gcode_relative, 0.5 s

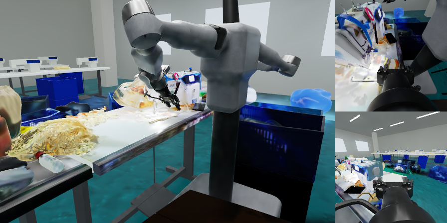R 302 -561 204, 83 49 -27, 50 -87 -2, 88. L 241 87 66, -1 -67 -74, -100 2 -1, 52. Camera -383 1030 362, 56 -78 -27, -81 -58 0

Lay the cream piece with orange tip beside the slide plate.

T2 G91 G1 X27.5 Y47.3 Z-16.3 A0.2 B0.1 C5.1 S11.9
